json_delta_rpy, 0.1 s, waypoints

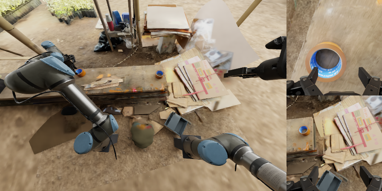R 365 -432 428, 47 0 -88, 0 -100 -1, 88. L 659 813 74, 0 0 -100, -87 -50 0, 87. Camera 76 5 770, 42 5 -91, 6 -100 -2

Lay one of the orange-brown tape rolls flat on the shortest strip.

{"left": {"position": {"x": -1.5, "y": -1.2, "z": -5.6}, "rotation": {"roll": -0.1, "pitch": 0.1, "yaw": 0.2}}}
